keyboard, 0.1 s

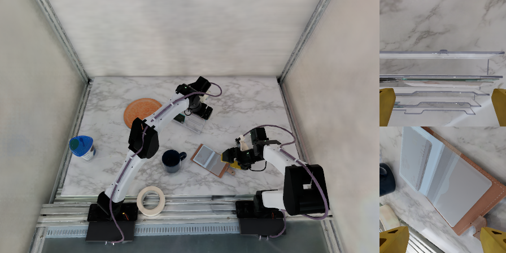R 190 911 361, -66 75 7, 74 66 -7, 63. L 61 869 612, 20 92 34, 86 -1 -51, 86. Camera 970, 2 86 51, 100 -2 0

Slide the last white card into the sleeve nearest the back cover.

L> d2 r1 x1
